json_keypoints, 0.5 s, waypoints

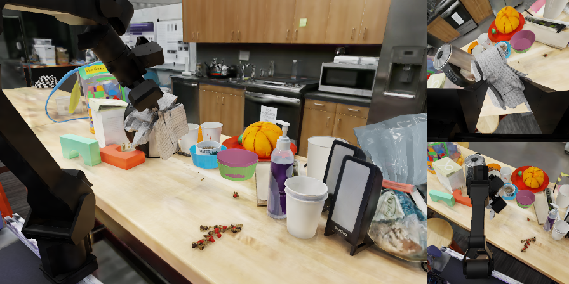R 284 88 236, 66 6 -75, -34 -86 -38, 53. Camera -166 -405 357, 78 54 -33, 57 -82 0
{"arm": {"points": [205.5, 80.3, 325.8, 297.0, 119.4, 249.4, 271.8, 56.5, 222.0]}}

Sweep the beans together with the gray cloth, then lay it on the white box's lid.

{"arm": {"points": [189.3, 122.4, 364.0, 266.1, 181.8, 285.9, 263.6, 118.7, 264.1]}}
